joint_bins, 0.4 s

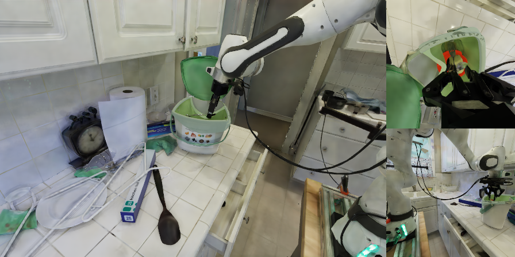R joints -41 16 25 -114 -2 138 -30, 615 -178 208, 16 5 -99, -28 96 0, 31. Camera 313 559 586, 40 -77 -50, -86 -50 7

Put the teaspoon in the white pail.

128 141 125 129 120 140 129 1
